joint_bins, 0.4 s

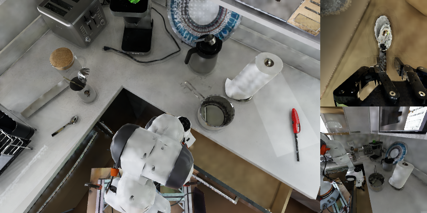R joints -23 12 -4 -162 14 175 50, 300 -184 -149, 0 0 -100, 100 -4 0, 34. Camera 85 -85 1015, 34 0 -94, -1 -100 0

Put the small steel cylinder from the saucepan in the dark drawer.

129 88 115 126 93 91 148 99
